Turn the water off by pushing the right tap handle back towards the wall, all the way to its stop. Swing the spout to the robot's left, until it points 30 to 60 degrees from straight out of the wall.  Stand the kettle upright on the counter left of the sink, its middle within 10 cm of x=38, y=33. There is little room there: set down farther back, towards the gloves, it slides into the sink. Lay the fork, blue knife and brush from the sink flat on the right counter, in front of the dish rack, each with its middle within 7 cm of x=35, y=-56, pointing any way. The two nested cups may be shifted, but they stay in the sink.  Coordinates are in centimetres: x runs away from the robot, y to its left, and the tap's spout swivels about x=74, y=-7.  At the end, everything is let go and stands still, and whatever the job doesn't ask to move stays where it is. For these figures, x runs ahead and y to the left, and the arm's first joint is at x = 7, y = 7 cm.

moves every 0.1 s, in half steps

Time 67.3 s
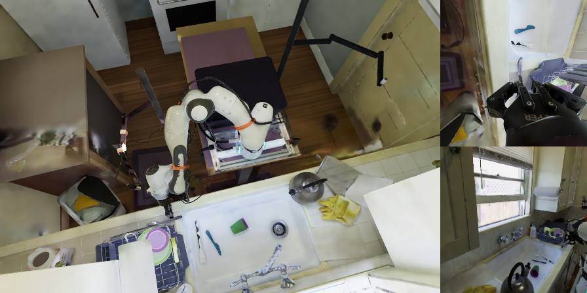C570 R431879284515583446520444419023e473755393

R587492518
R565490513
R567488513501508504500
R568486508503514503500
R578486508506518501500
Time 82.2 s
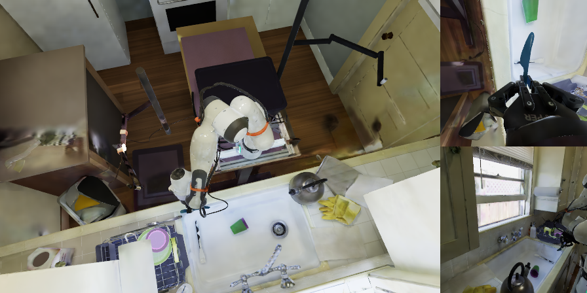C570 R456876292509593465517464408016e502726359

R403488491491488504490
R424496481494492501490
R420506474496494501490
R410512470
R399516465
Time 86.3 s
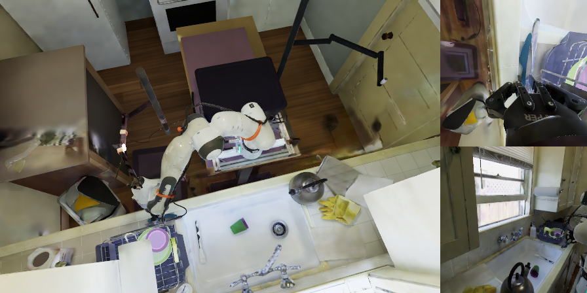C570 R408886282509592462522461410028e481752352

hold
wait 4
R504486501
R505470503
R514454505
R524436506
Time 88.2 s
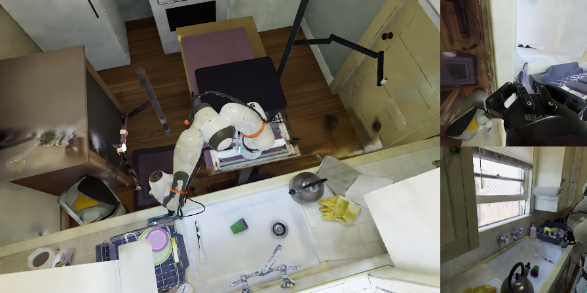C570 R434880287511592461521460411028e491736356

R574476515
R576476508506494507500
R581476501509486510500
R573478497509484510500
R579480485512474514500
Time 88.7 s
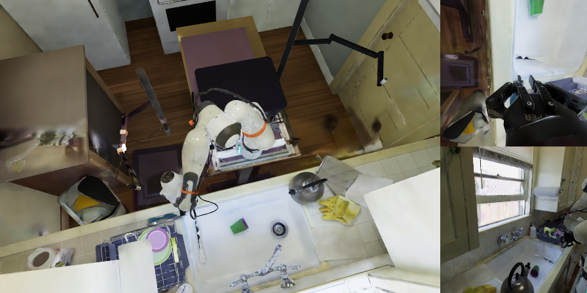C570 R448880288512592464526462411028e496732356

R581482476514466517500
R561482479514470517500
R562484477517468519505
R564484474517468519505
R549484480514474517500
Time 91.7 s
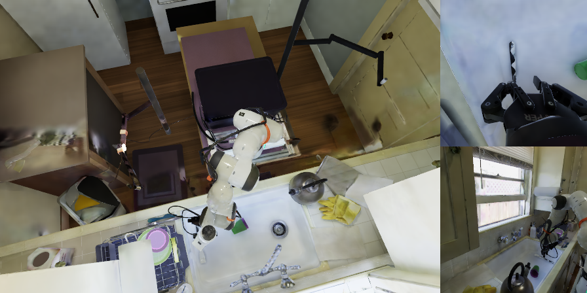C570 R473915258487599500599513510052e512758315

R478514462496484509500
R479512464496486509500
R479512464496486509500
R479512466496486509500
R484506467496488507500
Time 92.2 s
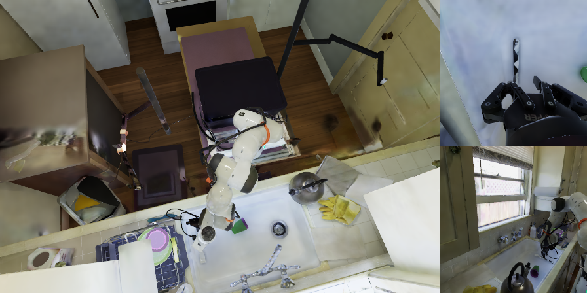C570 R472918257486599499598514516052e512761314

R486502468496492507500
R489498470496494507500
R489494472496494507500
R489494472496494507500
R489494472496494507500
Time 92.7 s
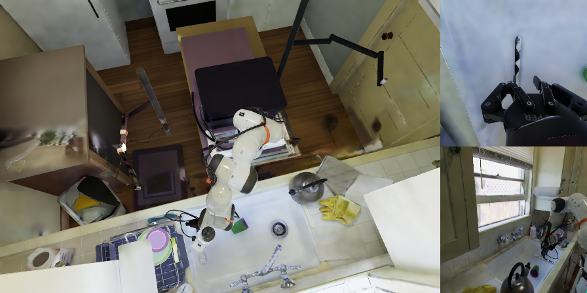C570 R471918256485599498597515518052e512762314

R492496477497496505500
R496498484
R498500492
hold
hold
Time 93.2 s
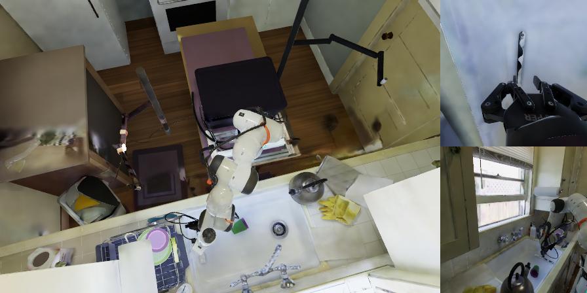C570 R470918253483599497597517520052e512763313

hold
hold
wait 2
R498514500
R496528499
R491544498
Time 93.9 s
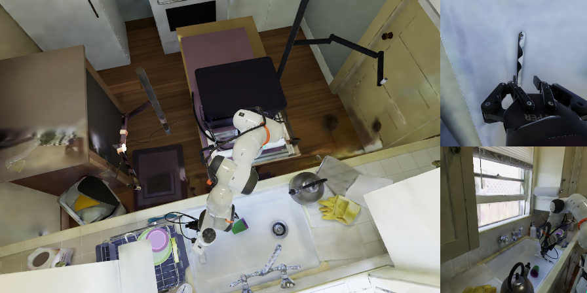C570 R470920253483599497597517519052e512765313

R489552497
R488552495
R488546495
R488538495
R490530494
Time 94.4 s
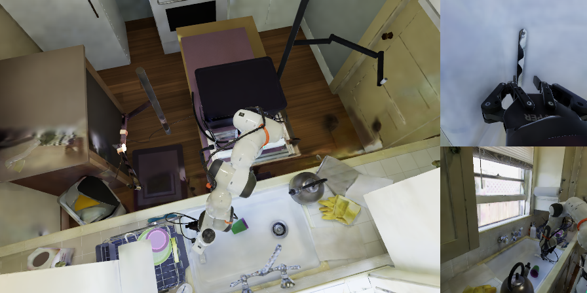C570 R469928253483598498597517519052e511772311

R490522494
R490520494
R490518494
R493518496
R493514498
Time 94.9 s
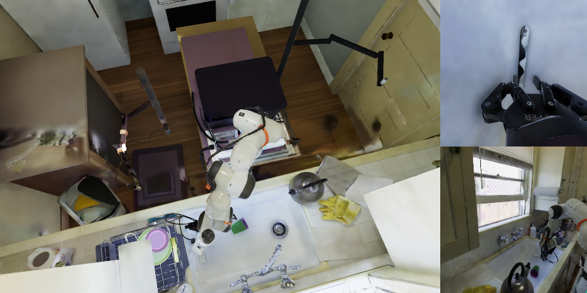C570 R468931253483598498597518519052e510775311

R495512497
R495508497498502499494
R497504497498502499494
R498502499498502499489
R498502500500502498494
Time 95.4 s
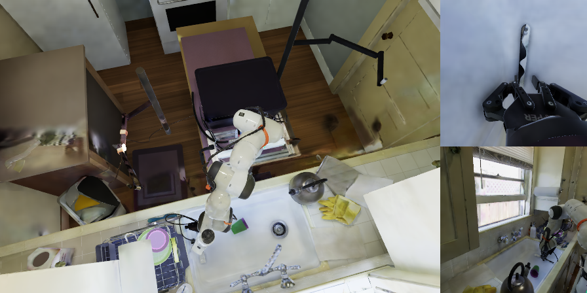C570 R467932252482598497597518519044e510776310

R498502500500502498488
R499502502500502498492
R500502502500500498494
hold
R504502501
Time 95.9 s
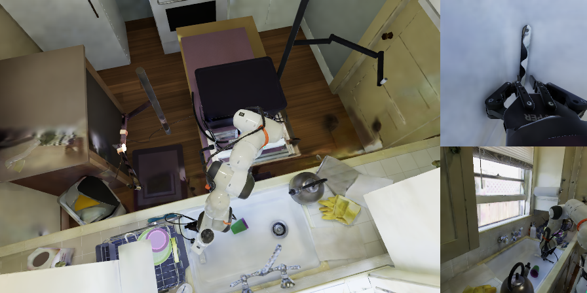C570 R467932253482598497597518519032e510776311

R504502501
R504502499
R504502501
R504502499
R504502499
R504504499500500498491
R504504499500500498491
R504504501500500498471
R502502501500500500477
R502502501502500500480
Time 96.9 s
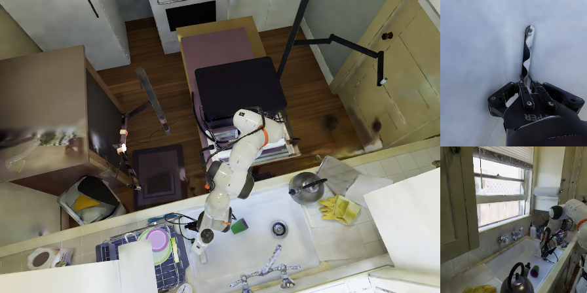C570 R467932253483598497597517518017e509776311

R502502501502498500483
R502502501502498500483
R502502501502498500483
hold
hold
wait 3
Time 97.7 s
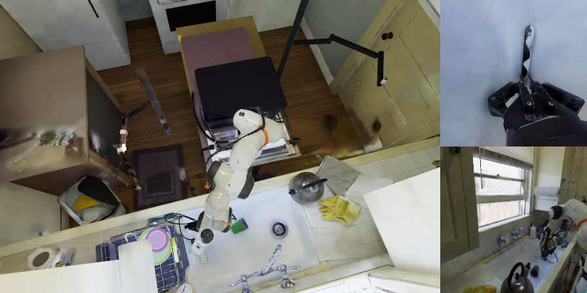C570 R467932252483598496597517519017e509776311

hold
hold
hold
hold
hold
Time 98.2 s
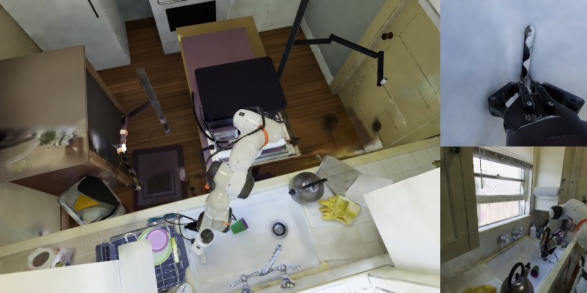C570 R467932252483599497597517519017e510775311

hold
R504488501
R507474502
R511448503
R515422504
R518394506
R518372508
R517374512
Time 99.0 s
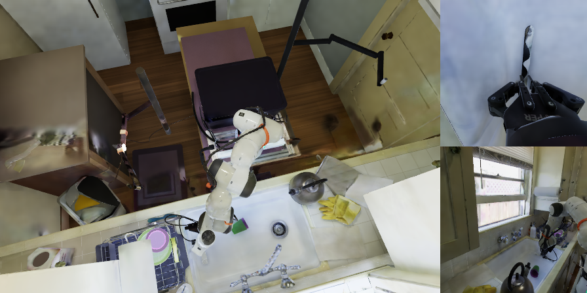C570 R469924251483599498596517520017e511770312

R518384516
R515412519
R513438520
R508456517
R506466515
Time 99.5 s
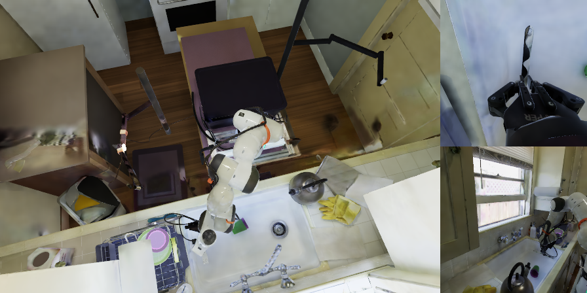C570 R470915252483599498596517520017e513761314

R505466511
R502468508
R501474504
R500484502
R498494500
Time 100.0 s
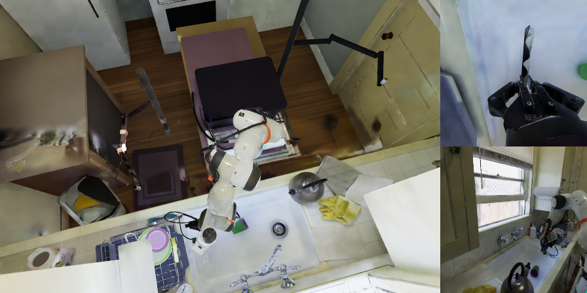C570 R471910254483599498597517520017e514757315

R498504499
R497508497
R495508497
R495508495
R495508495
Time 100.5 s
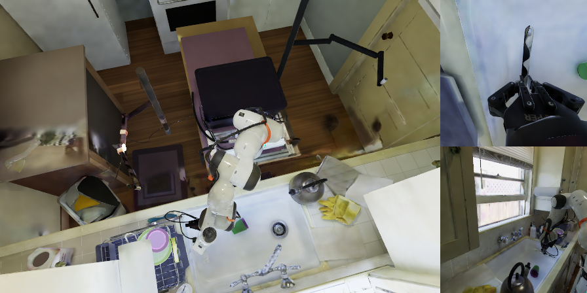C570 R471910254484599497597517519017e514756316

R495508497
R497508497
R497506495
R497504495
R496502493
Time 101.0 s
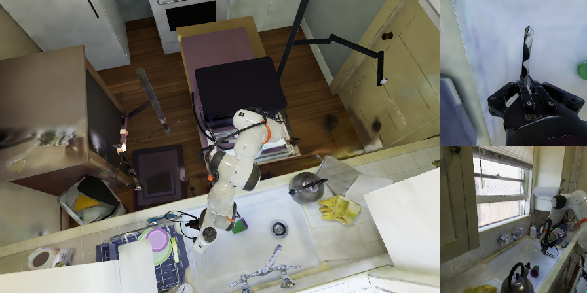C570 R471911254484599497597517519017e514757315

R496500493
R497500495
hold
hold
hold
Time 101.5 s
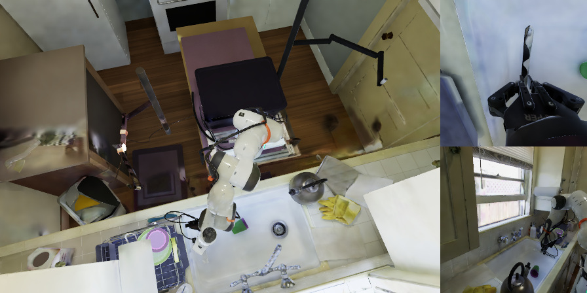C570 R471911253483599497597517519017e513757315

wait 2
R506492507500506500490
R513484509500510498490
R525468517500520498490
R539454524499526496490
R556432534499536494490
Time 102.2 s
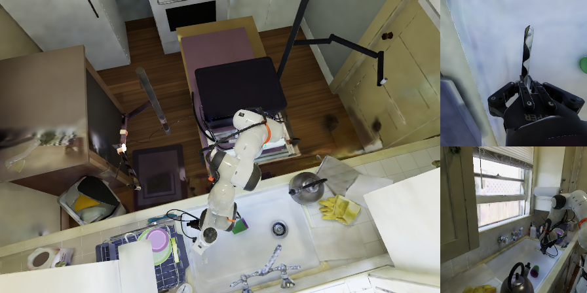C570 R472910253483599497598517510017e515755316

R569416545498544492490
R575402554498550490490
R579396561498554490490
R575398570500556490490
R570402576499556488490
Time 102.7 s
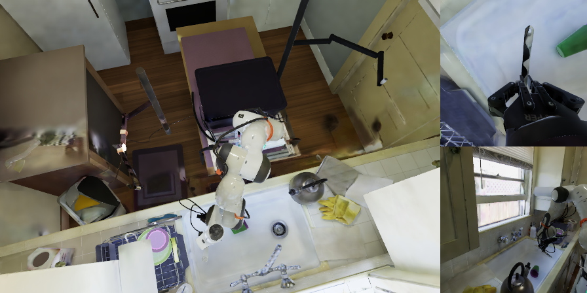C570 R482896257486599498597513479017e522743321

R559412582499556488490
R547418585497556488490
R533428593497556488490
R525434595497556488490
R512444600497556488490
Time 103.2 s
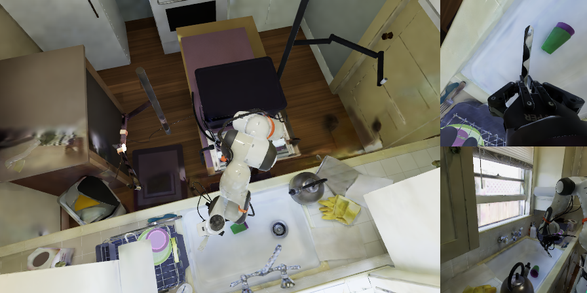C570 R486885268491600499584507446017e526731330

R502450602497556488490
R489458606497556488490
R477464608495554489490
R486472586496540491490
R483474582496540491490
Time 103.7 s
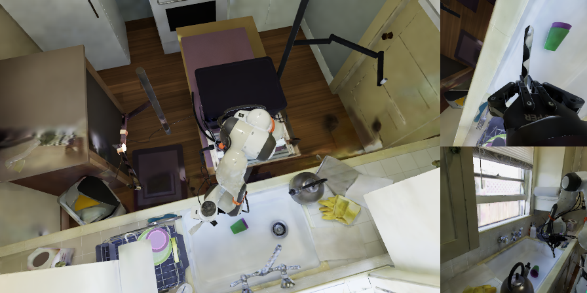C570 R480881283495600499563503423017e525725338

R481476583494542491490
R488480569494534491490
R481478573494538491490
R473478574494542491490
R485480559494532493490
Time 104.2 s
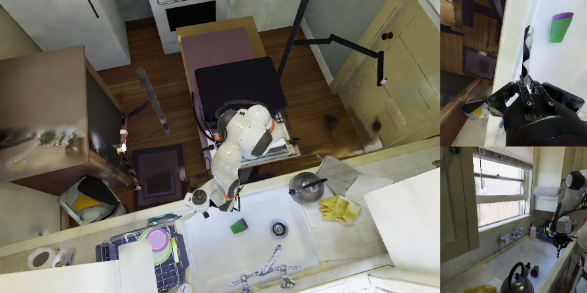C570 R473880294498600498543499410017e522723343

R476480555494536491490
R470482553494542491490
R451482543494534491490
R436484532496522493490
R424486518497510495490
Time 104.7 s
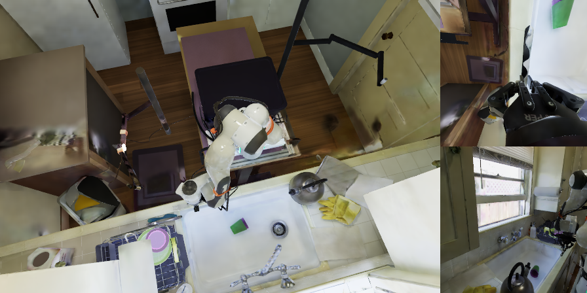C570 R463878302499600496525497403017e518723346

R442490508497504495490
R439498496499500494490
R435504487499498494490
R423508480499498494490
R436510483499496494490
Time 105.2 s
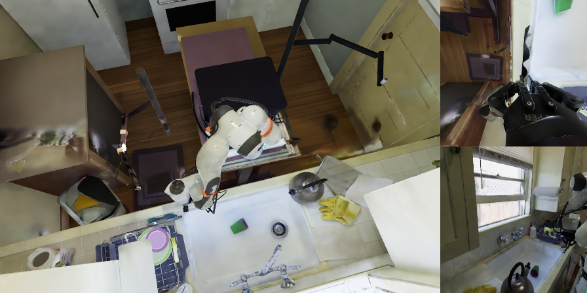C570 R449876301499600495522496403017e514725346

R432510483501496494490
R428510482501496494490
R419508479499496494490
R434508483499496494490
R430510482
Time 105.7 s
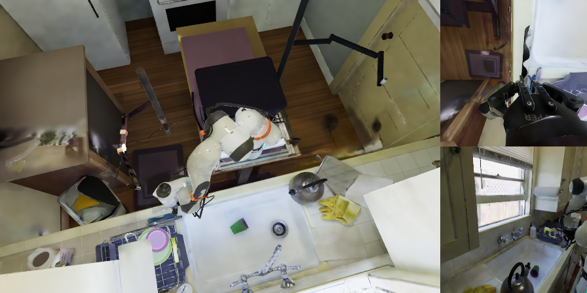C570 R434877298499600495522496403017e507731342

R425510481
R416510477
R436508481
R434510481
R436510481
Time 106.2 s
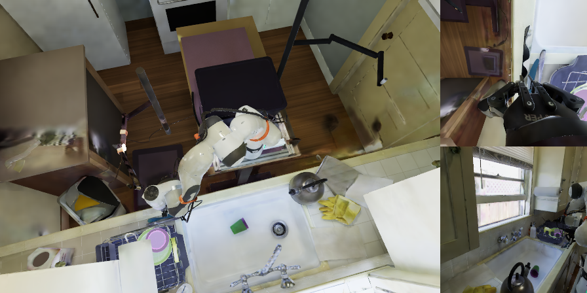C570 R420877295500600495522496402017e501737340

R440508482
R444514483
R454518487
R466518488
R477524491
